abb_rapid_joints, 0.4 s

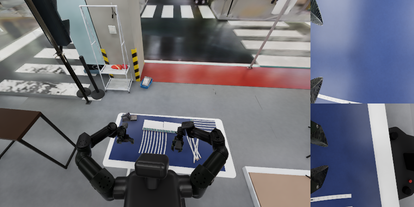R joints -85 -48 110 -88 7 -35 65, 352 -207 53, -27 8 -96, 27 96 1, 39. L joints -87 52 -104 -85 145 52 54, 424 258 61, 0 0 -100, -5 -100 0, 95. Camera -124 -23 1308, 65 0 -76, -2 -100 -2
T_ROB_R: MoveAbsJ [-84.9,-48.5,109.6,-88.4,7.4,-35.3,65.3], vmax, fine, tool0;
T_ROB_R: g_MoveTo 39.0;
T_ROB_L: MoveAbsJ [-86.8,51.8,-103.6,-85.2,145.0,51.7,53.8], vmax, fine, tool0;
T_ROB_L: g_MoveTo 94.8;

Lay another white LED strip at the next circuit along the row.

T_ROB_R: MoveAbsJ [-88.9,-56.0,113.0,-76.1,17.6,-52.3,55.5], vmax, fine, tool0;
T_ROB_R: g_MoveTo 40.2;
